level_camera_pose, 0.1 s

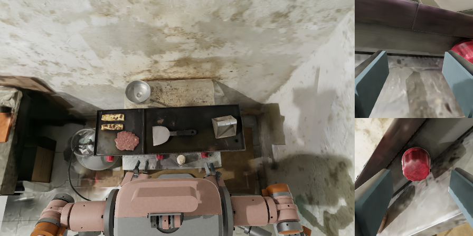R 165 1282 167, -25 19 95, 68 73 3, 48. L -216 1270 177, 22 38 90, 96 -25 -13, 48. Camera 1324, -1 94 34, 100 1 0
R541821292475519595568573503048 L446818294522538590596475487048

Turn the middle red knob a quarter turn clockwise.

R541820293474520595568573503046 L456819294524532592586449495047
